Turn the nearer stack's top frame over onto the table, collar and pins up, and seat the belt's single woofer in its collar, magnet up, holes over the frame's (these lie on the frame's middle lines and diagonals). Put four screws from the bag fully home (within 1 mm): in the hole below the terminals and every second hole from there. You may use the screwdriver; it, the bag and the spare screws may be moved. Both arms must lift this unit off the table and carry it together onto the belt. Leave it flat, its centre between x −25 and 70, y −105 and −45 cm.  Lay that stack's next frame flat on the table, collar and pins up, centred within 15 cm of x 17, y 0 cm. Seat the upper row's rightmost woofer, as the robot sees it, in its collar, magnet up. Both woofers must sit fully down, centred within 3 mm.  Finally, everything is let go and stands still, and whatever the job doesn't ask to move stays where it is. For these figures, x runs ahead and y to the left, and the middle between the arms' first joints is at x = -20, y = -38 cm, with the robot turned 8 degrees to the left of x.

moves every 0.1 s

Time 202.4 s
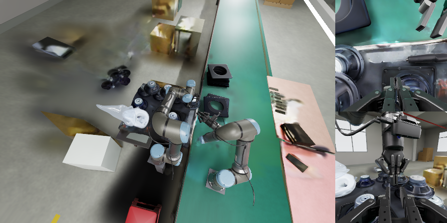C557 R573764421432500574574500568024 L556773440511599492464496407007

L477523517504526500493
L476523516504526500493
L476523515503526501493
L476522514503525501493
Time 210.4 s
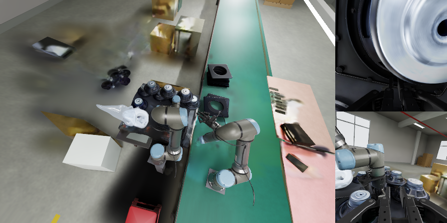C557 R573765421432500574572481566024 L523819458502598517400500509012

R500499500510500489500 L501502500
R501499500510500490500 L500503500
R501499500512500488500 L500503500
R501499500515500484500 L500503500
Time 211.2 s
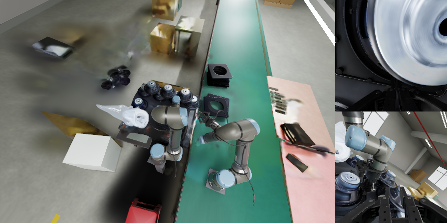C557 R573765421432500574558438553024 L523820457502598518401500510005

R500500499504500495500
hold
hold
hold
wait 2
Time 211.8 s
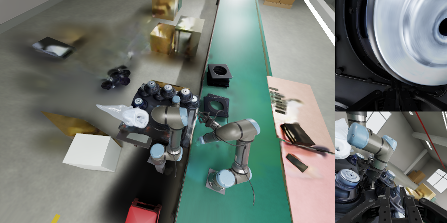C557 R573765421432500574556436552024 L523820458502598518401500510005

R500499500504500497500 L500500500500500500514
R500499500507500493500 L500500500500500500507
R500500500510500490500 L500500500500500500507
R500501501510500489500 L500500500500500500495
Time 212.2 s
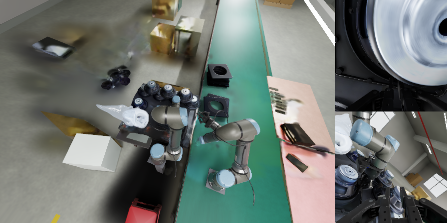C557 R573764420432500574551428547024 L523820457502598518401500510012

R500500500510500489500 L500494500
R500500500509500489500 L500488500
R500501500508500491500 L500482500496500500500
R500500500508500492500 L500481501493500501500
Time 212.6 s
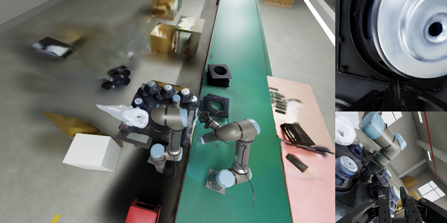C557 R573764420432501574541417538024 L523818457502599516401500510012

R500500500507500493500 L500482501491500501500
R500500501507500493500 L500483501491500501500
R500501501506500493500 L501482500491500501500
R500500500506500493500 L501483501492500501500
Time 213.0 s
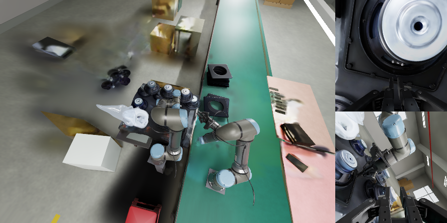C557 R573764421432500574532410530024 L523811457500600503401500510012

R500501500505500495500 L500483500495500501505
R500500500504500496500 L500483501498500500505
R500500500504500497500 L500483500500500500505
R500500500503500496500 L501483501
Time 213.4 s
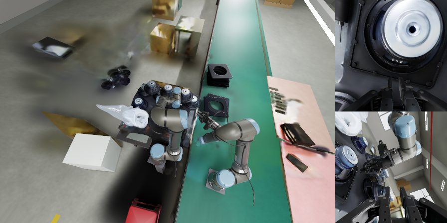C557 R573764421432500574527407525024 L523806457500600499401500510017

R500500500503500497500 L500485501
R500501500502500497500 L500486501
L500489501
R500501500502500498500 L500489501
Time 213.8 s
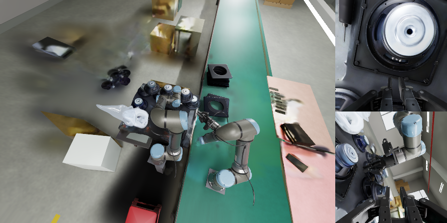C557 R573764420432500574524406523024 L523802457500600499401500510017

R500500500502500498500 L500490501
R500500500502500498500 L500489501
R500500501501500498500 L500490501
L500491501
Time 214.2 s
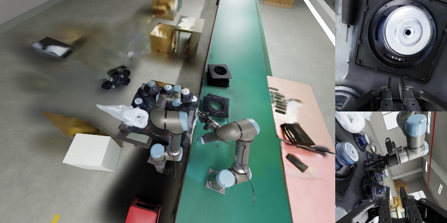C557 R573764421432500574522405521024 L523799457500600499401500510017

R500500500502500498500 L500492501
L500493501
L500493501
L500493501
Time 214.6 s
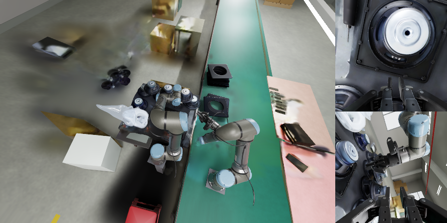C557 R573764420432500574521404519024 L523797457500600499401500510017

R500501500501500499500 L500493501
L500494501
L500495501
R500500500501500499500 L500495501
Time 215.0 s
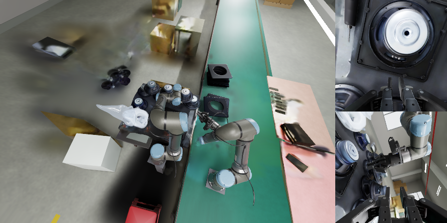C557 R573764420432500574520404519024 L523796457500600499401500510017

L500495501
L500495500
L500495500
R500500500501500499500 L500494500
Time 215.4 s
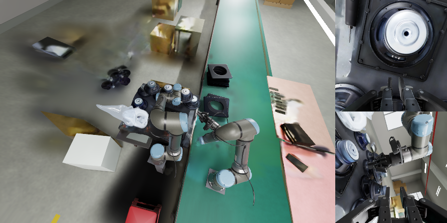C557 R573764420432500574519404518024 L523795457500600499401500510017

L500495501
L500494501
L500495501
R500500500501500499500 L500495501
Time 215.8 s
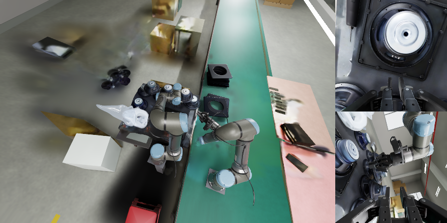C557 R573764420432500574519403517023 L523794457500600499401500510017

L500496501
L500497501
L500497500
L500498501
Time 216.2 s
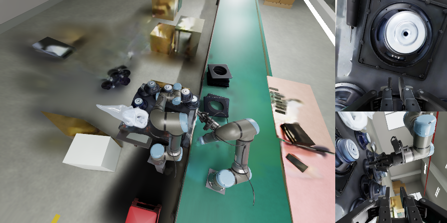C557 R573764420432500574518403516023 L523793457500600499401500510017

L500498500
hold
hold
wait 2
L487505504500494500500
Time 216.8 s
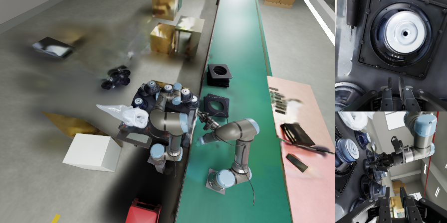C557 R573764420432500574518403516023 L523793457500600500400500510017

L452518512500478500500
L406535518500458500500
L372548513500442500500
L363551501500438500500
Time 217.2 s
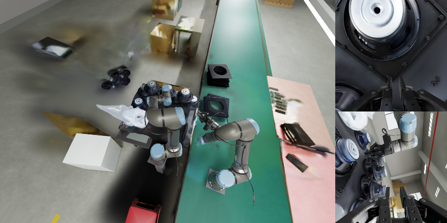C557 R573764420432500574518403516023 L496803462500600500405500468017

L379544489500445500500
L416531487500462500500
L461515492500482500500
L490505498500495500500
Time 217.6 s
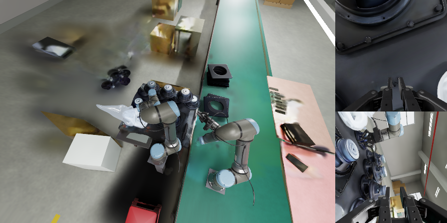C557 R573764420432500574518403516023 L462815459500600501434500424017

hold
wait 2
L500501499499479500500
L500501499500458500500
L500500500500442500500
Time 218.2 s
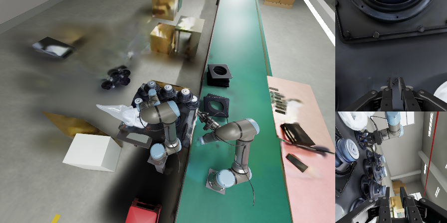C557 R573764420432500574518403516023 L462815458500600500453500412017

L500499501500442500500
L500499501500443500500
L500500501500443500500
L500500501500443500500
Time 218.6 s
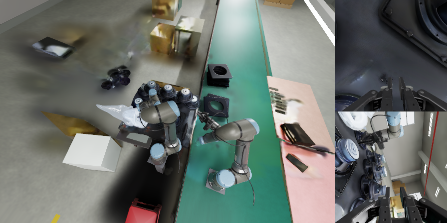C557 R573764420432500574518403516023 L462815459500600500532500405017

L500500501500442500500
L500499500500442500500
L500499500500442500500
L500499501500443500500
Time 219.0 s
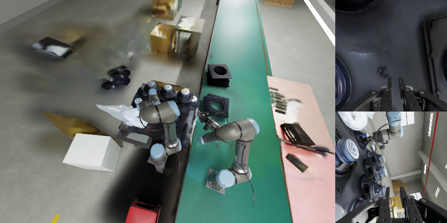C557 R573764420432500574518403516023 L462815458500600499587500451017

L500499502501443500500
L500500501500442500500
L500500500500442500500
L500499500500442500500
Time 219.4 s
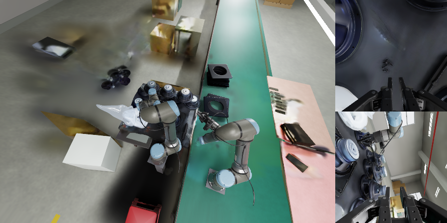C557 R573764420432500574518403516023 L462815458500600500598500521017

L500499501500443500500
L500499501500443500500
L499499501500443500500
L499500501500442500500
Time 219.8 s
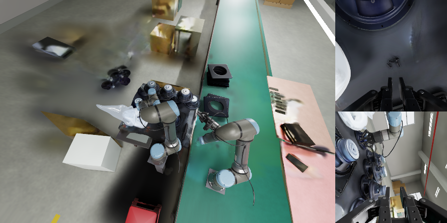C557 R573764420432500574518403516023 L462815459500600500559500581017

L499500501500442500500
L500500500500463500500
L500500500501484500500
hold
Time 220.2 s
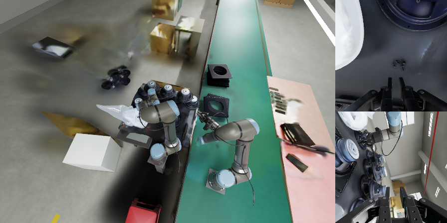C557 R573764420432500574518403516023 L462815459500600500522500598017

hold
hold
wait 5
L500505500500499500495
L500511500500499500495
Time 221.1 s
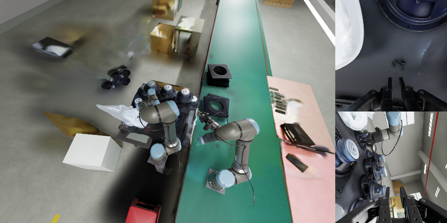C557 R573764420432500574518403516023 L462815459500600500521500598017

L499514500499498500495
L499516500
L499516500499498500500
L499514501
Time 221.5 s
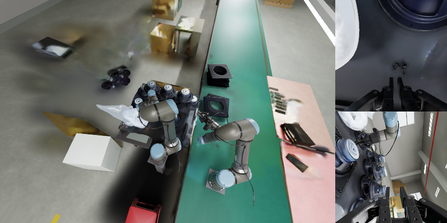C557 R573764420432500574518403516023 L462821459500600500519500598012

L500513499
L500512500
L500511499
L500510500
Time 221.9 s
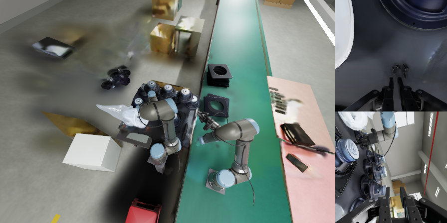C557 R573764420432500574518403516023 L462824459500600500519500598012

L500507499
L500507499
L500504499
L500503499
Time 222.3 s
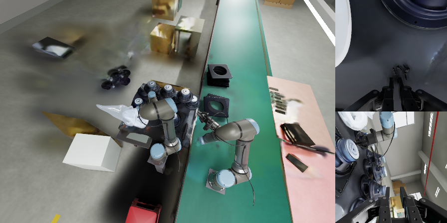C557 R573764420432500574518403516023 L462826459500600500519500598012

L497502500
L494502501
L492501501
L492500502
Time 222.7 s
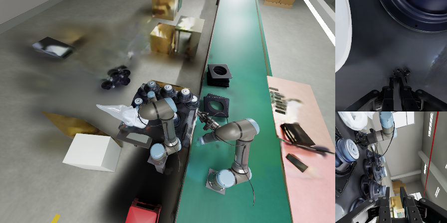C557 R573764420432500574518403516023 L460826459500600500519500598012

L495501501
L497502501
hold
hold
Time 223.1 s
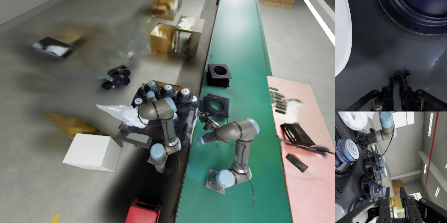C557 R573764420432500574518403516023 L459826459500600500519500598012

hold
hold
L500500500500499500488
L500499500500499500488
L500495500500499500489
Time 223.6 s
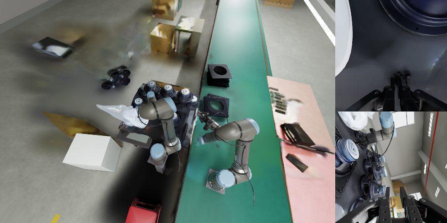C557 R573764420432500574518403516023 L459827459500600499518501598008

L500492500500500500492
L502487501501500500492
L503484500501500500492
L504482500
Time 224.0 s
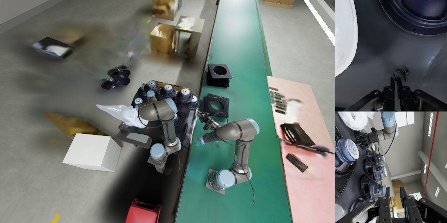C557 R573764420432500574518403516023 L460822459500600500518500598008

L505482499
L505483500
L505482500
L505485501
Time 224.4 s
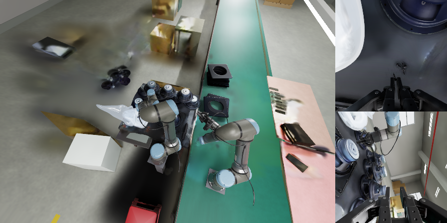C557 R573764420432500574518403516023 L461817459500600500518500598008

L503490501
L502496500
hold
hold
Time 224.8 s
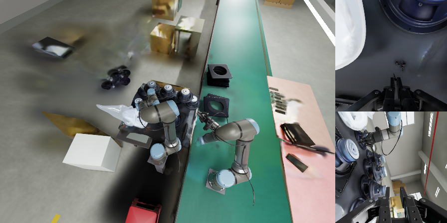C557 R573764420432500574518403516023 L462815459500600500518500598008

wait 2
L503499500500502500492
L510496501500506500492
L521492503500512500492
L532486505500518500492
L541482505500525501492
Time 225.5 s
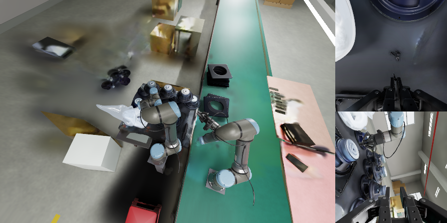C557 R573764420432500574518403516023 L468813460501600500530500595008

L550478503500530501492
L559475501501535500492
L566472498501539500492
L572470493501543500492
